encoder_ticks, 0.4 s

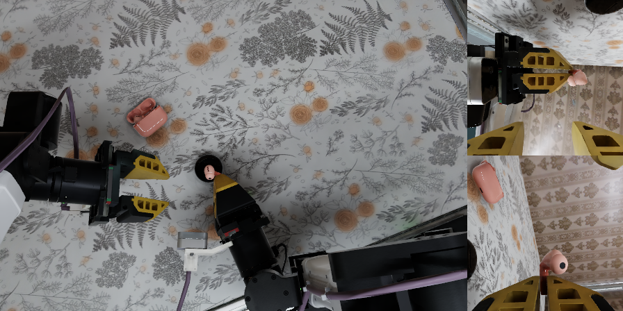R joints 76 116 27 83 75 -77, 224 -27 100, 100 5 -3, 4 -13 99, 5. L joints -24 103 75 -66 61 -92, 237 57 154, -35 -81 -48, 93 -34 -13, 34. Camera 133 -6 762, 18 -8 -98, -36 -93 1
2914,3368,2359,2998,2901,1171,5,1779,3223,2896,1296,2747,1002,34

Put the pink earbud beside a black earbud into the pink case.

2937,3329,2337,3018,2859,1017,0,1758,3260,2892,1327,2774,969,34
